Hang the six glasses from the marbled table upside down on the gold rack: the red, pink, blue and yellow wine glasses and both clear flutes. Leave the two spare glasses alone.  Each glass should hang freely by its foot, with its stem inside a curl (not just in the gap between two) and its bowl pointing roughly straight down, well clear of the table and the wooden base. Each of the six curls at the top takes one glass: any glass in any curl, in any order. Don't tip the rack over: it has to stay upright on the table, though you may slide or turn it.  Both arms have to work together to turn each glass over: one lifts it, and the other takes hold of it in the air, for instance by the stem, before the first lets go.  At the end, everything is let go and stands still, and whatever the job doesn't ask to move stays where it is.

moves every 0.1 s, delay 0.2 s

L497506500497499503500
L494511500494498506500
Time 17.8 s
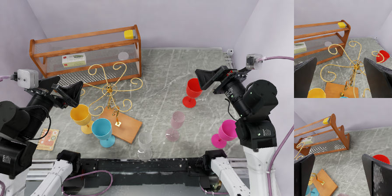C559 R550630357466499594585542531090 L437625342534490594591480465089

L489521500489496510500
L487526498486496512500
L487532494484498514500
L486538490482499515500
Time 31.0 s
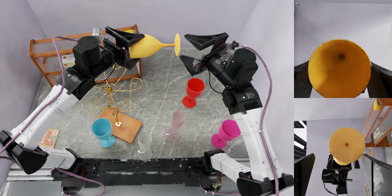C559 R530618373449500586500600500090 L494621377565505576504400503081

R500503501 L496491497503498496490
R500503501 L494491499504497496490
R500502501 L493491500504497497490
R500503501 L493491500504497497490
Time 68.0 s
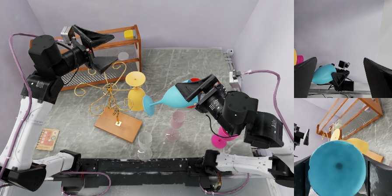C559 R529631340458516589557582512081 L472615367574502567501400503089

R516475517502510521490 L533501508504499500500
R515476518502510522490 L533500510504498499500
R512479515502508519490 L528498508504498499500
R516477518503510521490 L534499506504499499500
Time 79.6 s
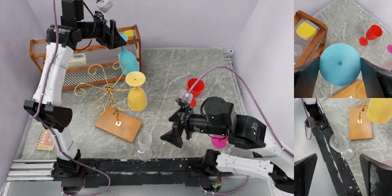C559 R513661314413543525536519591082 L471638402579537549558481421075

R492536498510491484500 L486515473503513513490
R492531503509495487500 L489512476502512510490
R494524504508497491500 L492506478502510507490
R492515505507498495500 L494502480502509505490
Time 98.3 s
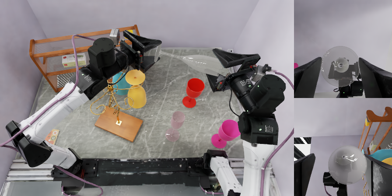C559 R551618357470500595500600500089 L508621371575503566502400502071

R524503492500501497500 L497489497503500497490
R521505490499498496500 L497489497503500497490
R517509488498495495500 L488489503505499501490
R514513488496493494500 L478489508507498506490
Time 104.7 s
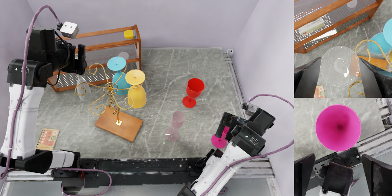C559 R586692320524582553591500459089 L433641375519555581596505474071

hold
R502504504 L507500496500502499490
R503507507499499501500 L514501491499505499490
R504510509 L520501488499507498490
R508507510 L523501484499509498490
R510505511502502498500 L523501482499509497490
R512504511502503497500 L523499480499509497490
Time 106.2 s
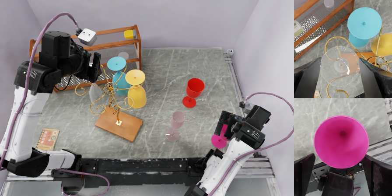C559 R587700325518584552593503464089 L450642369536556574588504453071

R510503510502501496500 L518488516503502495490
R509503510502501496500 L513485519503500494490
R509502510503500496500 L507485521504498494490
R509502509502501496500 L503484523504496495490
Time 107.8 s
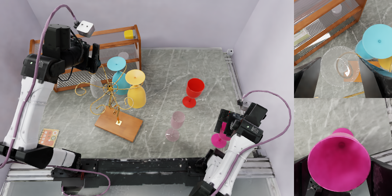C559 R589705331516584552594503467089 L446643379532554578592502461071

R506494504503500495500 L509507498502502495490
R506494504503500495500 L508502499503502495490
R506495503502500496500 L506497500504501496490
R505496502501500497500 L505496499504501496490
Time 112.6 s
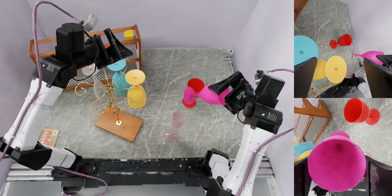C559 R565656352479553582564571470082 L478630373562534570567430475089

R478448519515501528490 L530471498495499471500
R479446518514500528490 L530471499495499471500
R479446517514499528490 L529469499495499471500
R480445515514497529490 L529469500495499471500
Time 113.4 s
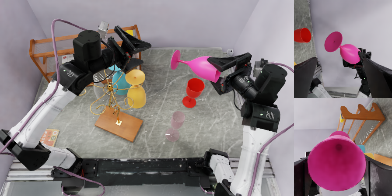C559 R553630361462519591522597489082 L498623370575515565527404492089

R489476505506496514490 L514486507498497485500
R490480504505496512490 L514489506498498487500
R494486503504498509490 L508491507500497490500
R494492502503497506490 L506492507500497492500
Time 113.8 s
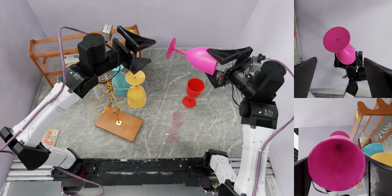C559 R549623363457508590508600495082 L502620369576507564513401497089

R493496500503497504490 L505492507501497493500
R492498500502497503490 L506492506501498494500
R491500500502496503490 L507494506501498494500
R492499499502497503490 L507496506500498494500
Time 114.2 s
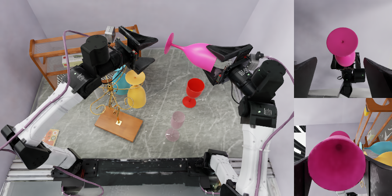C559 R547619363454503588503600497082 L504619370576504565506400499089

R494499500502497502490 L507497506500498495500
R496500500 L505496505501498496500
L503496505502497497500
L501496505502497498500
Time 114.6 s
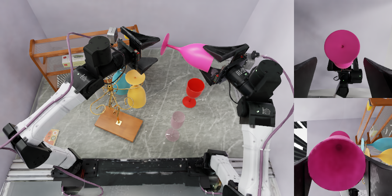C559 R544619362450502586501600498082 L506619370576502564502400501089

L500497505502497498500
R501501502 L500497506502498498500
L500497505502498499500
L500497504502498499500
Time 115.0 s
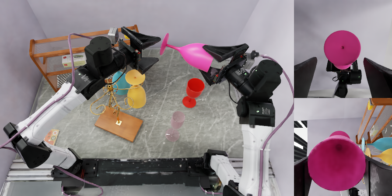C559 R544618362449502586501600499082 L507619370576502565501400502089

L500498504
L500498502
hold
hold
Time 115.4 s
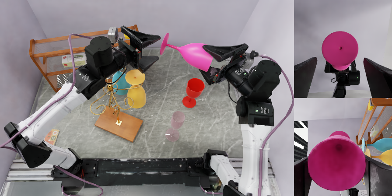C559 R544619363449501586500600499082 L507618371575500566499400500089

hold
hold
hold
hold
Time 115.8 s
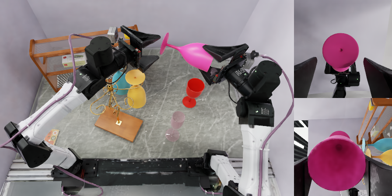C559 R544618363449500586500600500082 L507618371575500567499400500089

R495501498499498500490 L499500500
R490501496499496501490 L499500501
R488501494499495501490
R487501494499494501490 L498500502
R492500496499496500490 L498500502
R492500496500497500490 L498500502
R492500496500496500490 L498500502
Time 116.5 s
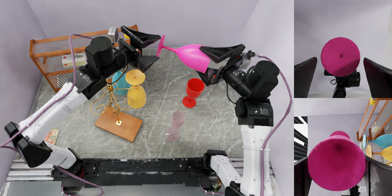C559 R541619361445500583500600499082 L507618371575500567499400500089

R492500496500496500490 L498500502
R493499497500497500490 L498500501
R493499497500496500490
R495500498500498500490
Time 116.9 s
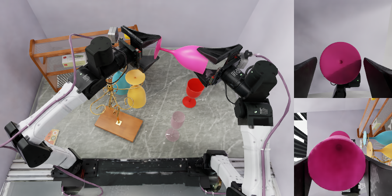C559 R539619360442500582500600499082 L507618371575500567499400500089

R499500500
hold
hold
L499499500500500500492
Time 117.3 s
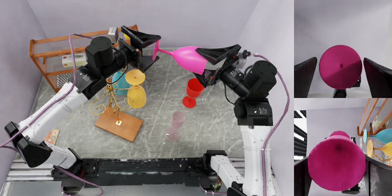C559 R538619359441500581500600499082 L507618371575500566500400500089

L499499500500500500492
R499500501 L499499500500500500473
L499499500500499500479
L499499500500499500485
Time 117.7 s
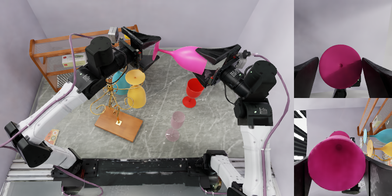C559 R538619359441500581500600499082 L507618371575500566500400500076

L499500500500499500486
L499500500500500500486
L500500500500500500486
R500500500500501500514
R500500500500501500509
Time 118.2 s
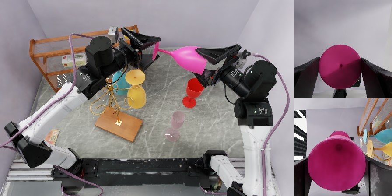C559 R538619360441500581500600499082 L507618371575500566500400500075

R501500499500501500508
hold
R514503495499501499500
R525505489
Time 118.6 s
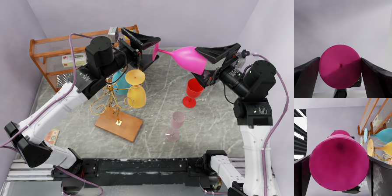C559 R537618359440500580499600500089 L507618371575500566500400500075

R535506483499500497500
R536508477499497496500
R516513473501492490500 L486499494502500504490
R499518472504488484500 L473499488503500509490
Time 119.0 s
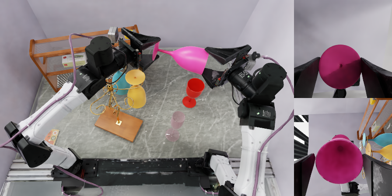C559 R548618358446499584500600501089 L507618371575500566500400500075

R484521473505486481492 L462498479503501512490
R481521476506488480492 L455495471504502514490
R482520479507491480494 L456494465505503514490
R483519482507492480500 L462497460504505515490
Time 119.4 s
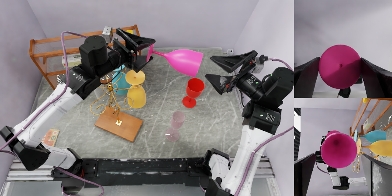C559 R549623353440504580513599505082 L499619369574506567509400499075

R486520484506494481500 L466501458503505516490
R489520486506496481500 L469505456502506517490
R494517490504498485500 L477506466501505514490
R495517490504498485500 L479509465500505514490
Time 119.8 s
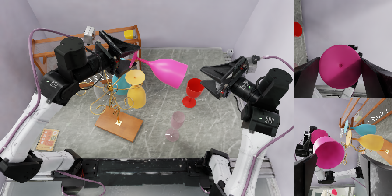C559 R544628349434509575527596513082 L488617360574511566520402494075

R495517490504498484500 L480512463500505515490
R493519488505497482500 L479513458500505517490
R495515489503498486500 L482509465501504513490
R497517490503498485500 L481509463501505514490
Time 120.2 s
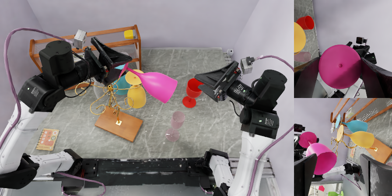C559 R541633346432515572540590519082 L481619349574522564535407492075

R498518490503498484500 L479513463501505515490
R496520489504496483500 L479516462500505517490
R496523487504495480500 L475519460501506520490
R497525486504495479500 L471522460502506521490
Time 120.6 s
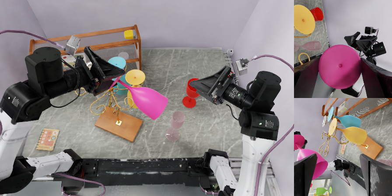C559 R539637344432520571549584524082 L476620340575528560544411488075

R500522488503496481500 L474521469501504519490
R502523487504496480500 L472528474501503522490
R503525487505495478500 L469531477502503524490
R502520488504495481500 L475526485501502520490
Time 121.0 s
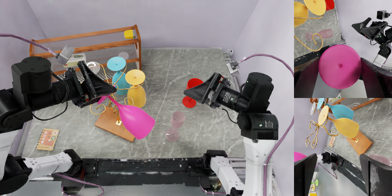C559 R537644341431529567561573531082 L468624327573539556557420481075

R504522487504494480500 L471530489502500522490
R506524487504495478500 L467531492503500524490
R507527484505492475500 L463534496506498527490
R508529482506491473500 L459535501507497529490
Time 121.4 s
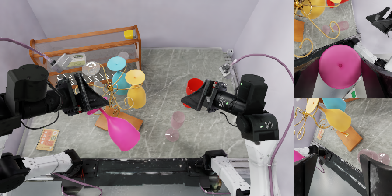C559 R536649339432537563568563537082 L462630323567550555569431478075

R513529483506491472500 L457531509510494528490
R515529484507491472500 L457530517511491528490
R517531484506491471500 L459525524513488527490
R518532485506491471500 L461519527514486526490
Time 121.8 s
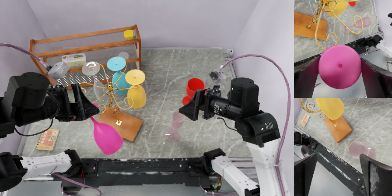C559 R535656334434548558575544549082 L452637322554559560583451474075

R520534486506490471500 L462512531517485523490
R522537488506491471500 L463507532518483522490
R520540493505492473500 L467504530518484519490
R516539497504493477500 L474498528518486514490
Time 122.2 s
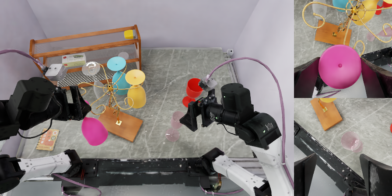C559 R536663329439558554576523561082 L442643329533560573594473479075

R513535501503496480500 L480497525516488511490
R512525502503498485500 L486496518513491508490
R507516504503499490500 L489495515510492506490
R505511507502500494500 L492496512508493505490
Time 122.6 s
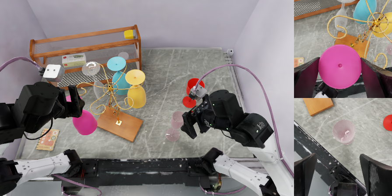C559 R538674328447568550572506569082 L435644335516551584599490487075

R502510508502501496500 L493498510506494504490
R500510507501500497500 L494499509506495504490
R499510507501500497500 L494499508505495503490
R500509507501500497500 L494499507505495503490
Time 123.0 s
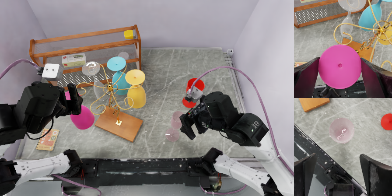C559 R538677329449569551572503569082 L433644337512547587599493490075

R499509507501500497500 L495499507505496503490
R500508505501500497500 L496500506504496503490
R502506504501500497500 L497500505503497503490
R503504502500500497500 L498500504502497502490
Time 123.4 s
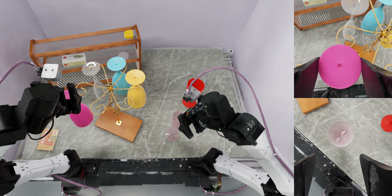C559 R537679331449569551573502569082 L432644338509544589600495492075

R504503501 L498501504501497502490
R504503501500500497500 L498501504501498502490
R504503501500500497500 L499501503
R504503501 L499501503
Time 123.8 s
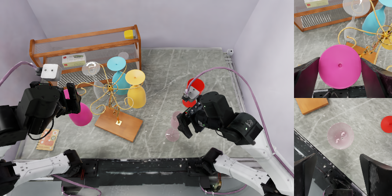C559 R537679331449569552572502569082 L432643339508544590600496493075

R504503500
R503502499
R503502499
R503502499
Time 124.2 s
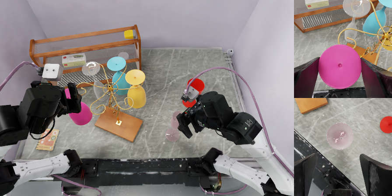C559 R537679331449569552572501570082 L432643339508543590600497493075

R502502498
R502502499
R501501499
hold
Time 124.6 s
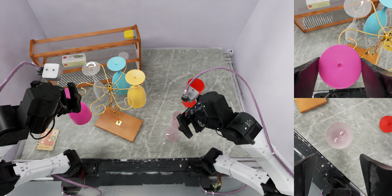C559 R537680331450570552572500570082 L432643340507543590600497494075

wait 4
R498504503 L509503503499503501490
R496508505499500500500 L517505507497506503490
R494510507 L523504510497508503490
R492507510500500501500 L526502511498510503490
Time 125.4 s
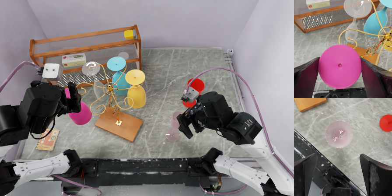C559 R538681331451571551572500569082 L432644340507543590600498493075

R490504511502501502500 L527498511499511502490
R489503512503501502500 L526495509500511501490
R489503511503501503500 L524492509500510500490
R489503511502501503500 L524491510501509500490
